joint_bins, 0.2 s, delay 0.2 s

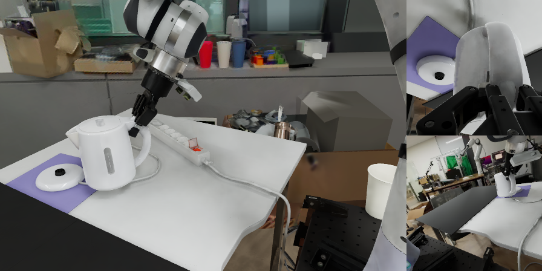R joints -9 30 -19 -108 57 130 -112, 626 -200 177, 34 40 -85, -72 69 3, 19. Camera 116 439 529, 39 -82 -42, -90 -43 0

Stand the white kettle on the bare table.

127 121 127 117 128 129 122 1
